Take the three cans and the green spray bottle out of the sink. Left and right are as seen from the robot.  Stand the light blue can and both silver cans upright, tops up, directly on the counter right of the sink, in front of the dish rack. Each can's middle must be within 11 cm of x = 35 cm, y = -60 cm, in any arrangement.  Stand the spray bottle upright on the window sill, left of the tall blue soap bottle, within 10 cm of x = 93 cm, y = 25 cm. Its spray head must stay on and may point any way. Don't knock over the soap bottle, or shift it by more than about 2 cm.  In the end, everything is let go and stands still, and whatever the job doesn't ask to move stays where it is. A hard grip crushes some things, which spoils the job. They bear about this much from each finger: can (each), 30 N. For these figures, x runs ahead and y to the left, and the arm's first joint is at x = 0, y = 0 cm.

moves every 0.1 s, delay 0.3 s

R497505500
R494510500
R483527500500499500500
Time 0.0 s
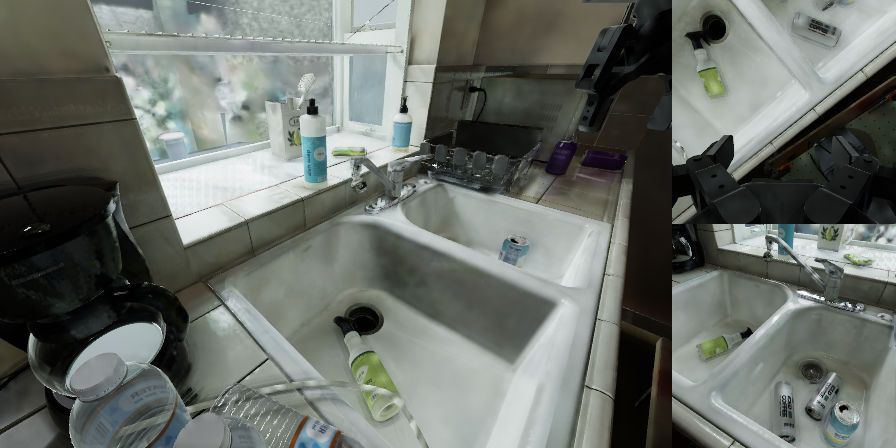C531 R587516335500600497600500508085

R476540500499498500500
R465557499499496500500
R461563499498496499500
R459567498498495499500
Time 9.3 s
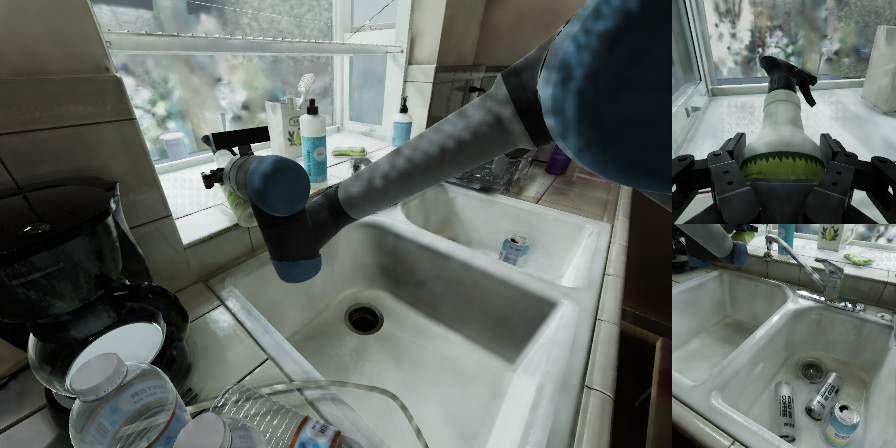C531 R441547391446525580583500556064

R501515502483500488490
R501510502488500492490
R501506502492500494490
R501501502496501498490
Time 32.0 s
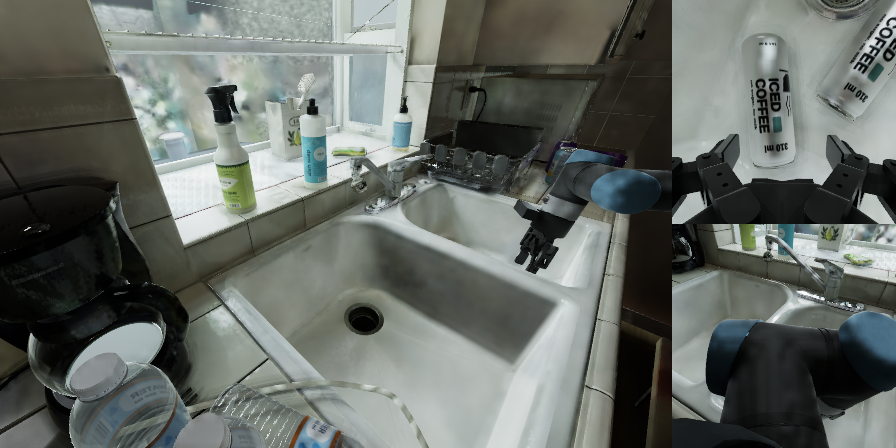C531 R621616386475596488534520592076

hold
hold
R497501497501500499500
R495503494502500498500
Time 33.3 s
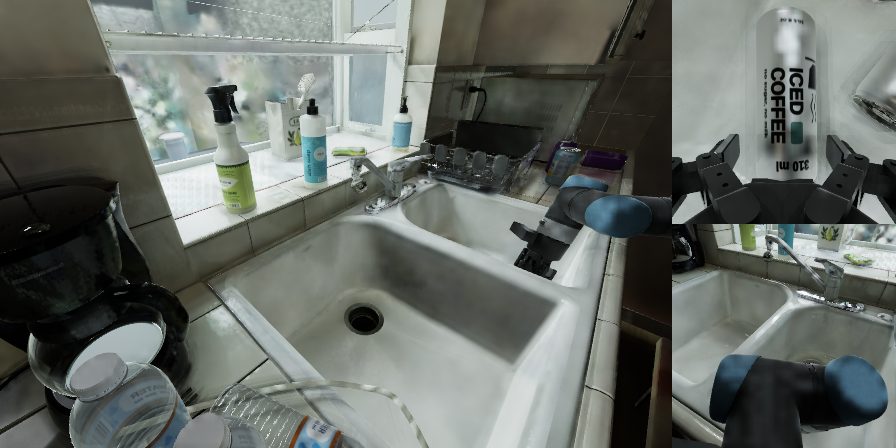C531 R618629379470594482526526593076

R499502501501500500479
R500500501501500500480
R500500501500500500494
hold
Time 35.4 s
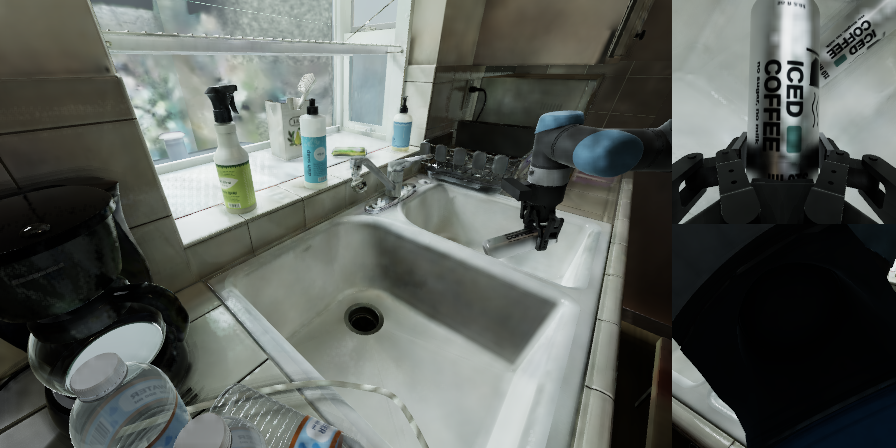C531 R627596394515599493509506599055

R500498501
R500498501
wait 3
R504492504501498497500
R507485508502497494500
R516468517504492488500
R522456523505489483500
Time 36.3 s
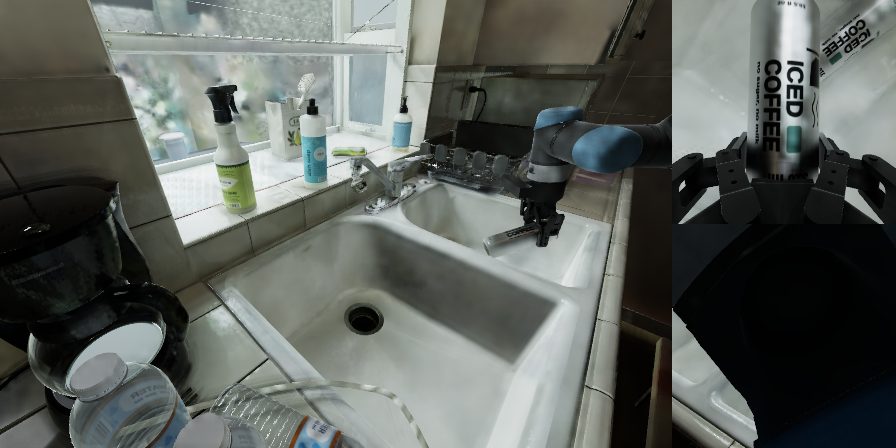C531 R627595395516599494508505600055

R529443531507485478500
R532439535507485477500
R536438540508483475500
R539440542508482473500
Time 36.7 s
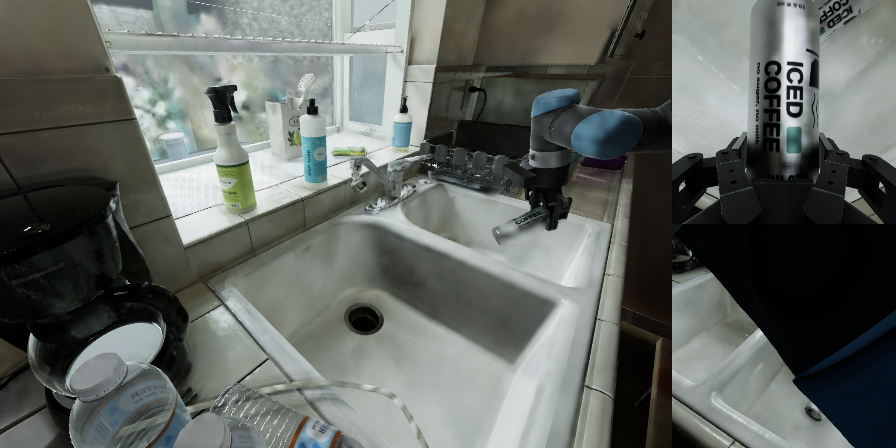C531 R633583401531595501498499600055

R542448545510481471500
R545455547510481470500
R549471550511481468500
R549483549510482468500
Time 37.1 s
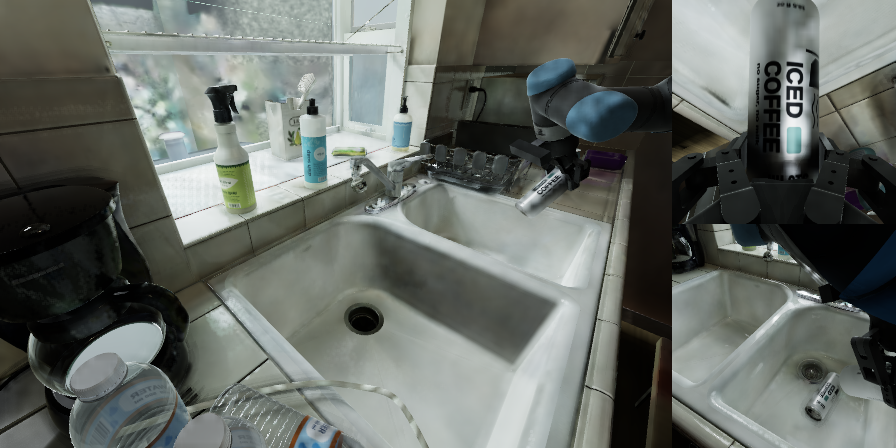C531 R647561415558579520476494597055

R535495533507488478500
R530506527506490481500
R529515526506490482500
R526523524505491484500
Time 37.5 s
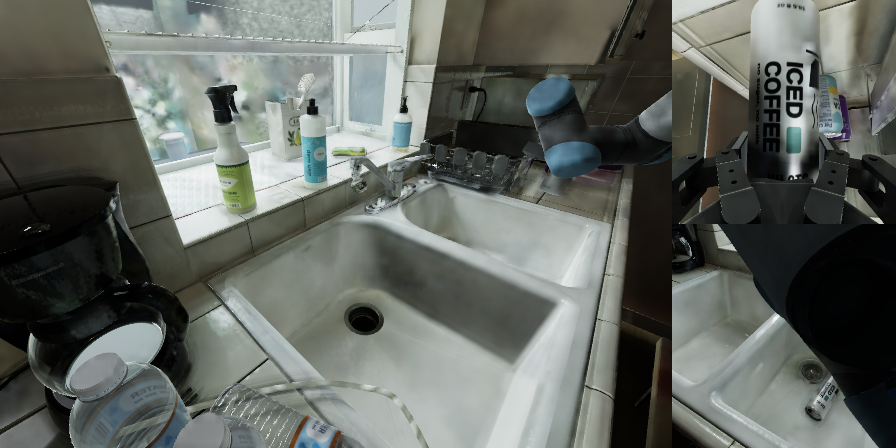C531 R664550432575549544452495588055

R515524514503495491500
R504519504
R502514502
R501507500499500500530
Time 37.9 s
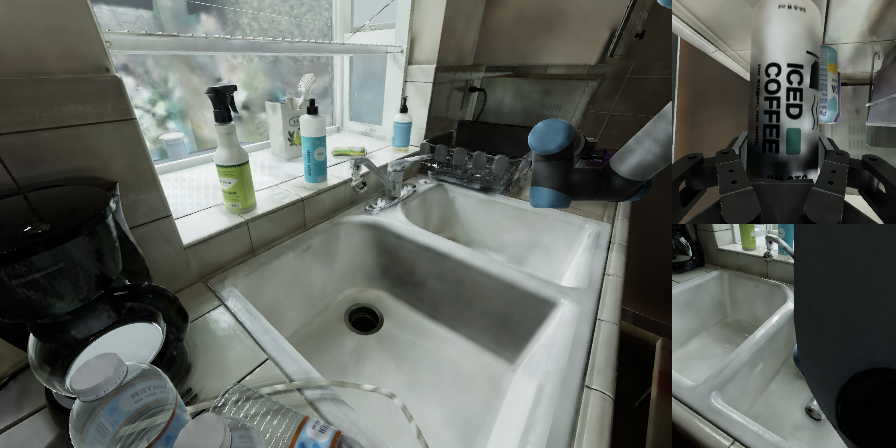C531 R673554441578530555442500581055

R501505500499500500530
R501503499500500500530
R501503499500500500518
R501503499500500500506
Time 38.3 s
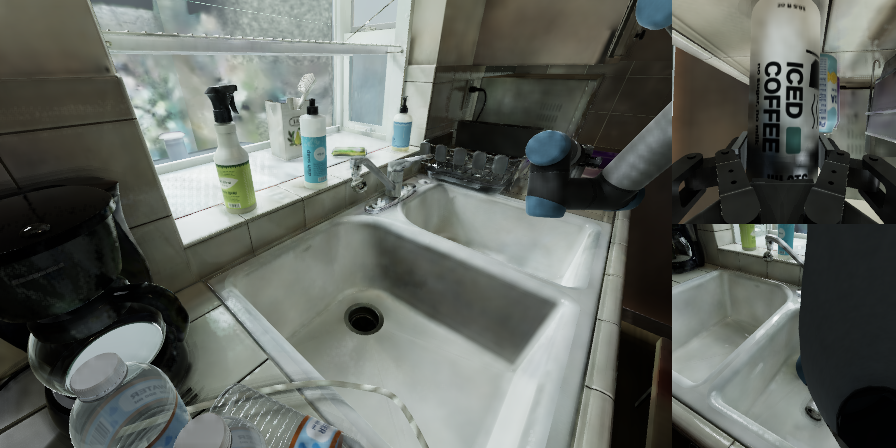C531 R674558442578528556441501581061

R500503500
hold
hold
hold
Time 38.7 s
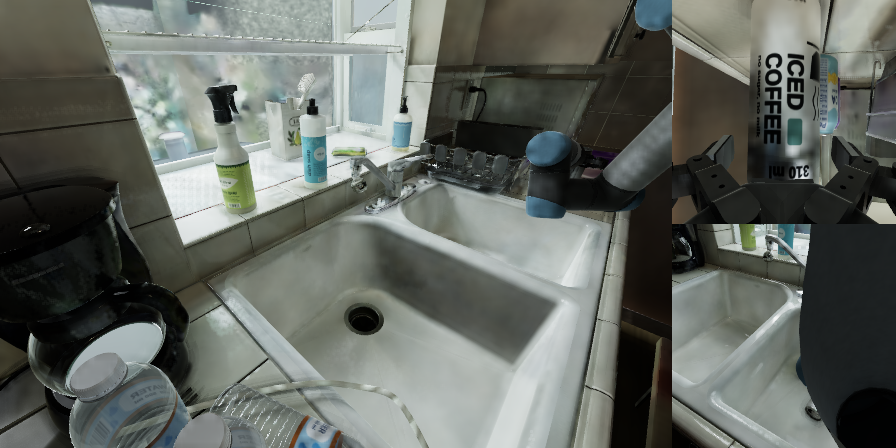C531 R674559441578528556441501581085

hold
R493497495
R487494491
R470492478498497501500
R459492469495495501500
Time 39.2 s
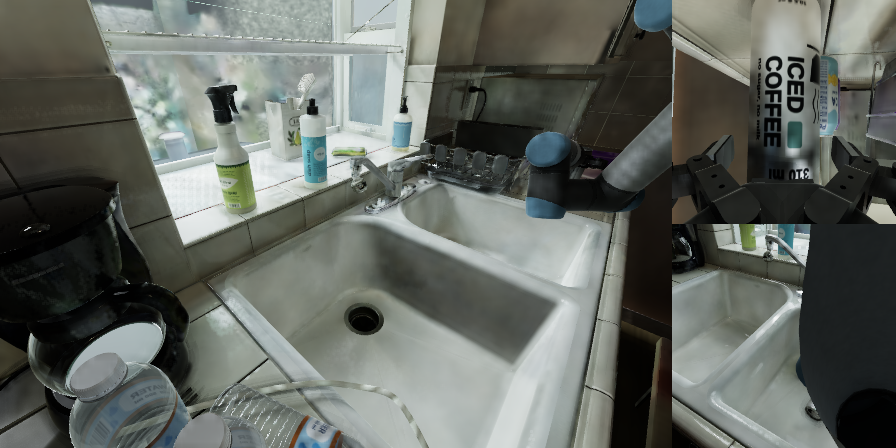C531 R674559441578528556441501581085

R450503461487488502500
R451513463481482503500
R453528468474476505500
R455535475471473505500
